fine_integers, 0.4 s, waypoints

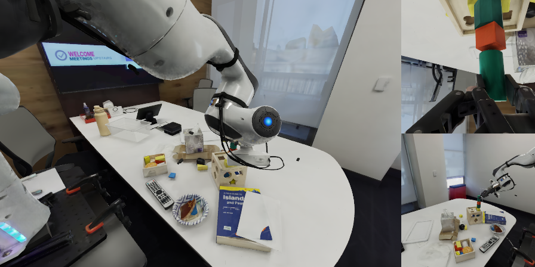R 663 -267 277, 64 51 -57, -62 78 0, 30. Camera 114 -529 591, 70 57 -43, 63 -77 -1
66262,-26748,27680,-7258,20793,3824,3002

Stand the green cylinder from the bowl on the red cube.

66352,-26702,27570,-7280,20820,3810,5
